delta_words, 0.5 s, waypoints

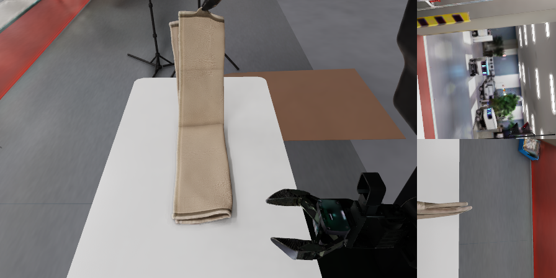R -12 305 955, -73 68 -7, -4 6 100, 9. L 100 533 362, -100 -3 6, 6 9 99, 95. Camera 707, -1 66 75, 100 1 0

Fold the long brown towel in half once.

R right 7 up 9 near 154 tipnear 6 ccw 3 close 9
